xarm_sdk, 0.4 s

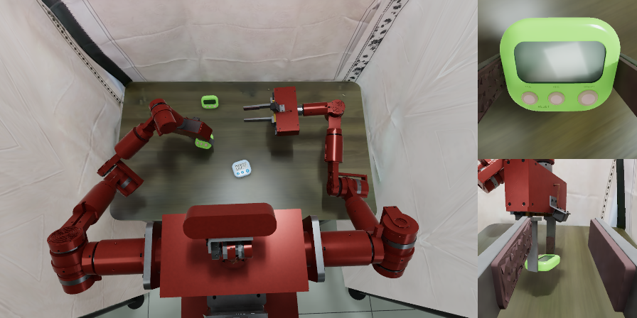R 459 -58 217, 0 100 -9, 100 0 0, 38. L 425 110 76, 0 -34 -94, -37 -87 32, 68. Camera -16 -18 1202, 30 0 -95, -4 -100 -1
right.set_servo_cartesian([459.0, -57.6, 216.8, -180.0, -84.7, 89.8])
right.set_gripper_position(339)
left.set_servo_cartesian([424.9, 110.2, 76.0, 161.4, -7.1, -20.7])
left.set_gripper_position(619)

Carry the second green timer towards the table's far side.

right.set_servo_cartesian([459.4, -55.2, 221.2, -180.9, -84.6, 90.6])
right.set_gripper_position(340)
left.set_servo_cartesian([431.1, 92.6, 92.2, 157.1, -13.7, -26.4])
left.set_gripper_position(491)
